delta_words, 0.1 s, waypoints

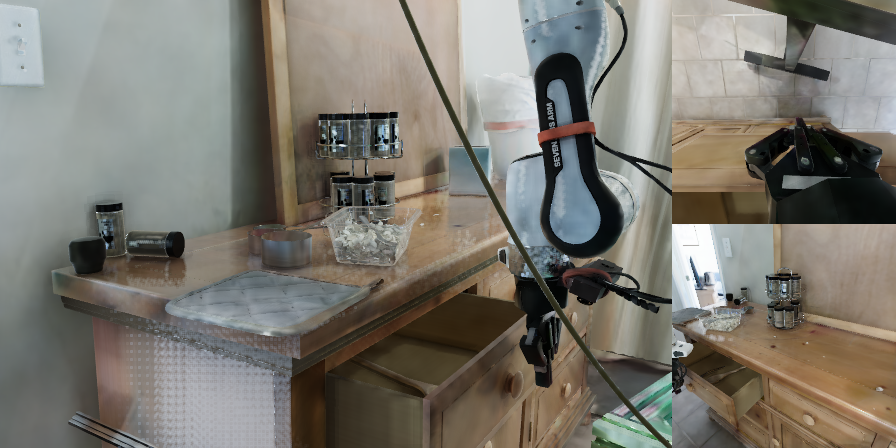R 320 421 936, 9 100 -4, -58 2 -82, 1. Camera 547, 0 19 98, 100 0 0

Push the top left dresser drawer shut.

R left 4 down 16 away 4 ccw 1 tipleft 1 close 1
